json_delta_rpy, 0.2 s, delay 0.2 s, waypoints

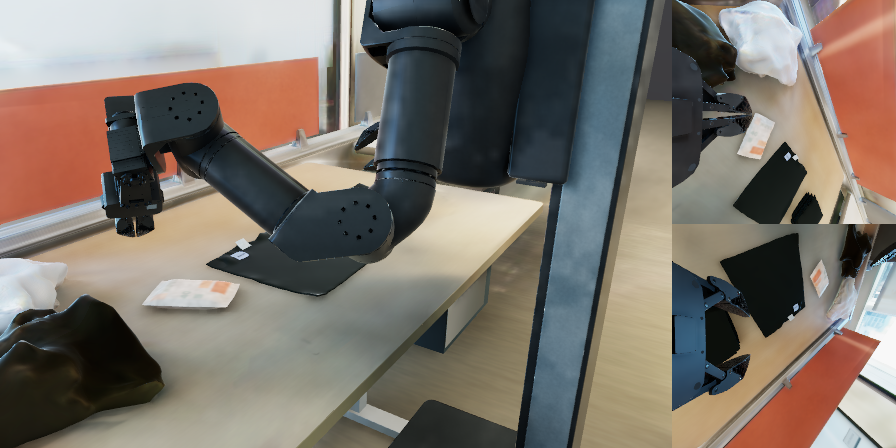R 387 -257 200, 70 41 -59, 70 -57 44, 72. L 445 385 197, 59 -41 -70, -58 -81 -1, 0. Camera -327 952 544, 51 -79 -35, -84 -55 0

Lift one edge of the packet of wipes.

{"right": {"position": {"x": 1.6, "y": 26.0, "z": -5.0}, "rotation": {"roll": -1.2, "pitch": -0.8, "yaw": 2.0}, "grip": 0.79}, "left": {"position": {"x": 8.1, "y": -6.7, "z": -7.6}, "rotation": {"roll": 0.8, "pitch": 1.0, "yaw": -1.2}}}
